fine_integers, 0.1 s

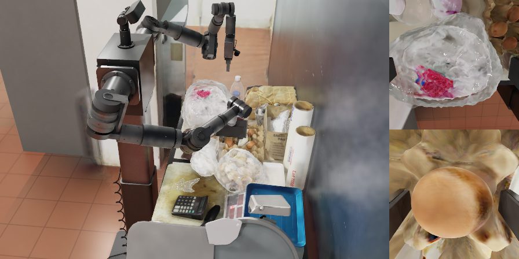R 451 113 86, 0 29 -96, 100 0 0, 63. L 420 401 371, 0 -2 -100, -3 -100 2, 80. Camera 449 -1623 1348, -8 82 -56, 99 10 0
45056,11333,8554,-20624,-20639,-2993,6265,41976,40062,37148,31250,-533,19,8000

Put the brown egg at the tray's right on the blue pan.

45044,11355,8578,-20615,-20646,-3001,6179,41978,40062,37149,31250,-532,20,8000
